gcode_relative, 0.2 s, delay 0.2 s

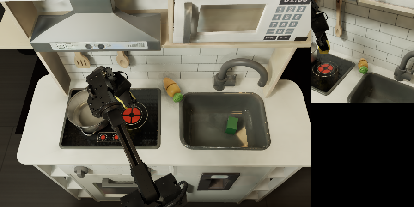R 383 110 110, 30 -22 -93, 77 63 10, 40. Camera -5 16 727, 50 2 -86, -4 -100 -5

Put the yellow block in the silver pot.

G91 G1 X3.9 Y26.8 Z-5.9 A0.0 B-0.3 C1.9 S19.5
